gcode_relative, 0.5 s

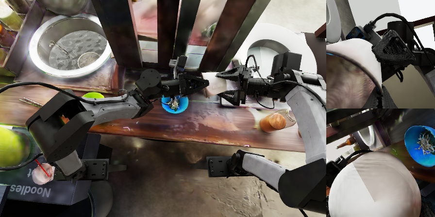R 269 -215 224, 32 84 -43, -50 -24 -84, 74. L 262 -159 246, 10 -99 10, -28 7 96, 3. Camera 7 -2 730, 33 -3 -94, -2 -100 2

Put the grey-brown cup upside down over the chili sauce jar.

T1 G91 G1 X0.4 Y0.6 Z-0.1 A-0.1 B-0.1 C-0.1 S33.3
T2 G91 G1 X-0.3 Y-0.3 Z-0.1 A-0.2 B0.3 C-0.1 S28.1
